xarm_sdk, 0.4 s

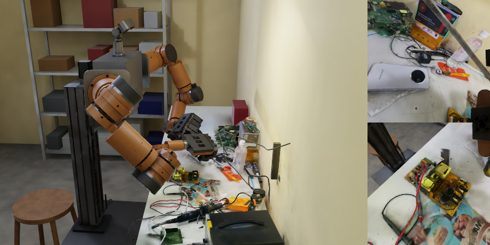R 319 -20 135, -31 45 -84, -94 0 34, 24, tips -97 -78 146, -98 -116 146, -61 -115 141, -37 -90 43, -19 -109 35. L 323 42 167, 65 -8 -76, 72 -25 65, 19, tips -95 79 144, -92 109 144, -57 110 138, -37 90 42, -18 109 35. Camera 435 -1776 951, -10 93 -34, 99 11 0
right.set_servo_cartesian([318.9, -20.2, 134.8, 157.8, 25.3, -99.6])
right.set_gripper_position(139)
right.move_thumb(-96.5, -77.5, 145.6)
right.move_index(-97.7, -115.5, 146.3)
right.move_middle(-60.9, -115.1, 140.7)
right.move_ring(-37.0, -90.2, 42.7)
right.move_little(-18.8, -108.9, 35.0)
left.set_servo_cartesian([323.3, 41.5, 166.9, 139.4, -6.1, 75.9])
left.set_gripper_position(106)
left.move_thumb(-95.4, 78.9, 144.2)
left.move_index(-92.1, 108.8, 144.4)
left.move_middle(-57.0, 109.6, 138.2)
left.move_ring(-37.1, 90.4, 41.8)
left.move_little(-18.4, 108.9, 34.7)

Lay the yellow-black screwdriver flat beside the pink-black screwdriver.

right.set_servo_cartesian([319.0, -20.4, 134.9, 157.8, 25.3, -99.5])
right.set_gripper_position(307)
right.move_thumb(-96.3, -73.1, 149.8)
right.move_index(-106.4, -129.6, 156.1)
right.move_middle(-82.5, -147.3, 151.8)
right.move_ring(-37.0, -90.3, 43.2)
right.move_little(-19.1, -109.2, 34.6)
left.set_servo_cartesian([323.2, 41.4, 166.7, 139.4, -6.1, 75.9])
left.set_gripper_position(96)
left.move_index(-92.1, 108.9, 144.3)
left.move_middle(-57.4, 110.3, 138.5)
left.move_ring(-37.1, 90.6, 42.2)
left.move_little(-18.7, 109.3, 34.3)
